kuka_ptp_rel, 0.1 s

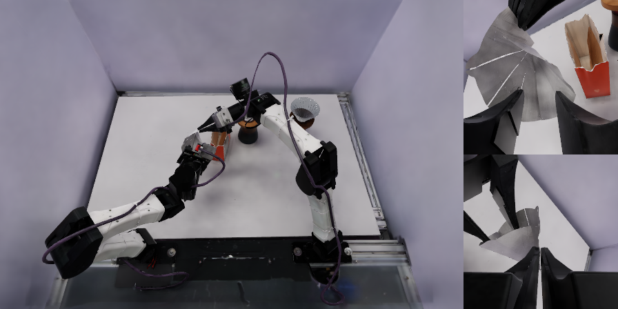R joints 34 122 120 -45 -70 -86, 343 108 269, -35 91 -24, 65 42 63, 1. L joints -49 66 27 33 -41 20, 308 135 196, 99 -13 -8, -15 -90 -42, 36. Camera -164 13 953, 51 -1 -86, -1 -100 0

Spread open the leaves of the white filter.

L: PTP_REL {A1 -1.02, A2 1.73, A3 1.23, A4 0.47, A5 -3.13, A6 -1.84}
L: GRIP(47.9)
